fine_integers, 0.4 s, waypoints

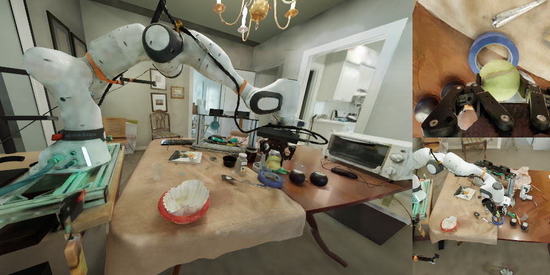R 728 -321 94, 15 7 -99, -37 93 1, 59. Camera 188 -659 323, 46 86 -24, 89 -46 6
72810,-32090,9355,-5534,29257,671,5858

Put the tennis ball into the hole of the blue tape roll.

72586,-32065,6486,-5531,29261,663,1894
